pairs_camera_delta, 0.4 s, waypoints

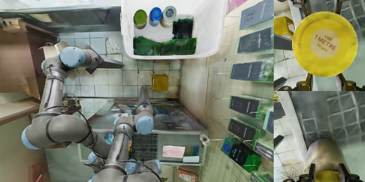R -56 531 984, -17 -25 95, -23 95 21, 41. L -161 505 993, 31 -21 93, -23 93 29, 40. Camera 1257, -6 20 -98

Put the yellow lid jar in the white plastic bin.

R: position x=-4 y=+8 z=-38 rotation rx=-0.2 ry=-0.4 rz=+0.0 grip=-1 | L: position x=+3 y=+11 z=-43 rotation rx=-0.6 ry=+0.5 rz=-0.1 grip=-1
